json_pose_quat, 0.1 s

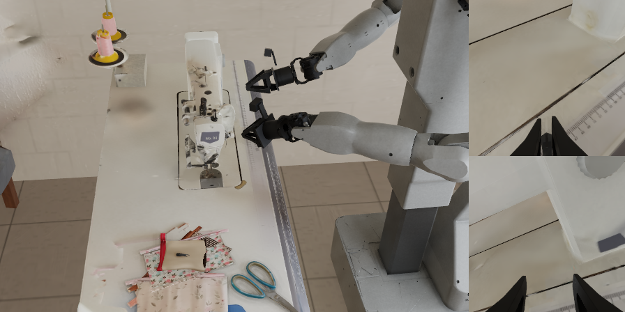R 528 -260 106, 96 -1 -27, -12 -90 -41, 40. L 562 -90 41, 69 -54 -48, -62 -78 -1, 9. Base. Camera 760 1349 1129, -9 -77 -63, -99 11 0
{"right": {"position": [0.528, -0.260, 0.106], "rotation": [0.129, -0.776, 0.176, -0.592], "gripper": 0.040}, "left": {"position": [0.562, -0.090, 0.041], "rotation": [0.165, 0.813, -0.284, 0.481], "gripper": 0.009}, "base": [0.000, 0.000, 0.000]}

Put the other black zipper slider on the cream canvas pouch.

{"right": {"position": [0.529, -0.260, 0.106], "rotation": [0.128, -0.775, 0.176, -0.593], "gripper": 0.042}, "left": {"position": [0.564, -0.090, 0.042], "rotation": [0.165, 0.812, -0.284, 0.482], "gripper": 0.000}}
